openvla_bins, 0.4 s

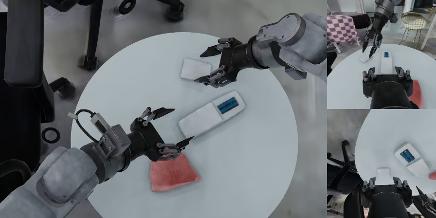R 83 -92 1104, -59 11 80, -25 92 -31, 62. L 38 32 1042, 70 -28 66, 55 79 -25, 72. Camera 1051, 0 -31 -95

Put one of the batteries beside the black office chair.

157 159 104 117 173 213 175 59 133 88 149 123 52 221
